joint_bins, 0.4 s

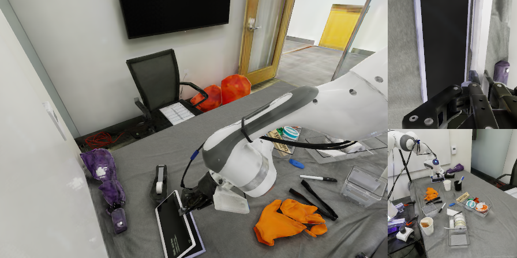R joints 22 48 17 -97 78 164 -30, 590 473 87, 19 66 -73, 18 70 69, 11. Camera 307 606 660, 66 -43 -61, -56 -82 -3

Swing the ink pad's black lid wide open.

186 115 64 128 36 98 244 0
